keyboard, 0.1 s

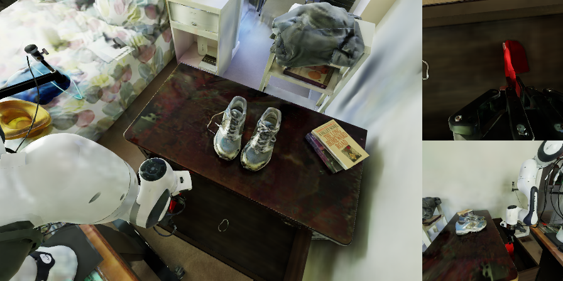R -151 833 164, 0 100 -1, -85 1 52, 9. Camera 709, 1 89 46, 100 -1 0

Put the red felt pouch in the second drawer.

> d8 f9 s5 x9
